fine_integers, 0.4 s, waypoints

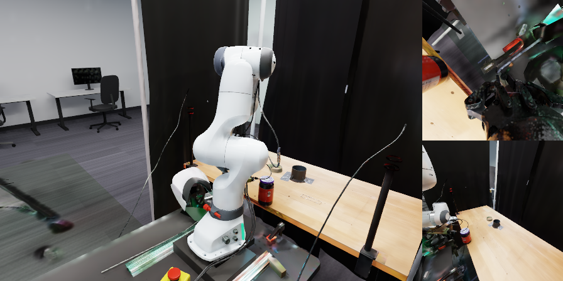R 194 192 -5, -5 -7 -100, -84 54 1, 31. Camera -542 -565 696, 60 73 -34, 77 -63 0
19438,19217,-528,14750,-26854,554,3136

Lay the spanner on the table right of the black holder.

19346,19302,-536,14751,-26852,531,2763
